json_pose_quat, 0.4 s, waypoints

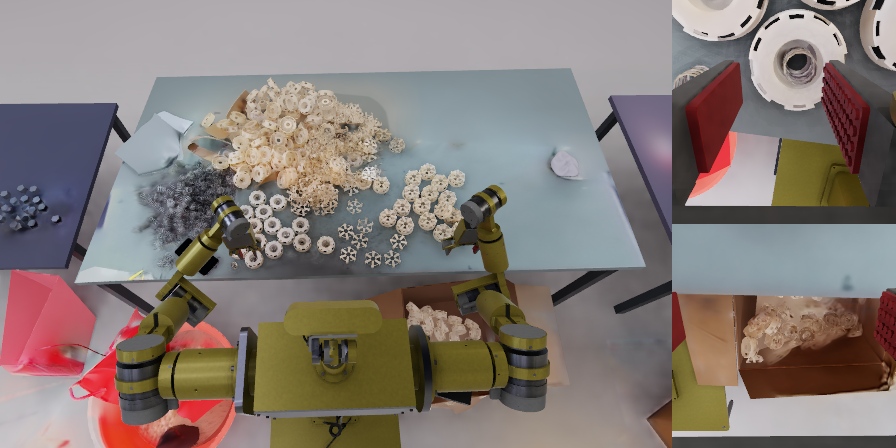R 409 -436 124, -2 -1 -100, 2 -100 1, 83. L 445 290 65, 1 -1 -100, 14 -99 1, 41. Camera -118 4 1367, 46 -2 -89, -3 -100 0
{"right": {"position": [0.409, -0.436, 0.124], "rotation": [0.007, 1.000, 0.011, -0.009], "gripper": 0.083}, "left": {"position": [0.445, 0.290, 0.065], "rotation": [0.005, 0.997, 0.072, 0.005], "gripper": 0.041}}

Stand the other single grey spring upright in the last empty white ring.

{"right": {"position": [0.408, -0.436, 0.123]}, "left": {"position": [0.425, 0.352, 0.058], "rotation": [0.000, 0.992, 0.126, 0.007]}}
